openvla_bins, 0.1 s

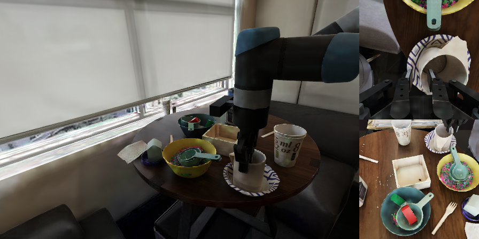R 166 108 458, 7 92 39, 56 -35 75, 26. Camera 393, -7 -92 -38

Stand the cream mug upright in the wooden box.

128 128 128 128 128 128 79
